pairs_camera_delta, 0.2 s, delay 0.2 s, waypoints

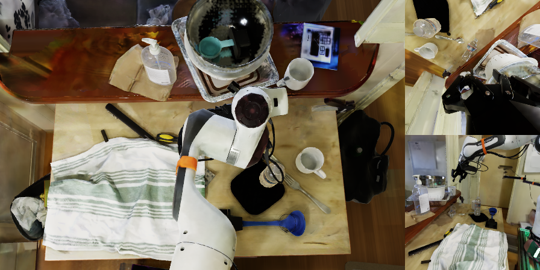R 134 -102 1145, 9 -15 98, -77 -64 -2, 60. Camera 1445, 0 -24 -97

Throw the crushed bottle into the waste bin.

position x=-2 y=+51 z=+90 rotation rx=+9.6 ry=-3.3 rz=+15.4 grip=+11
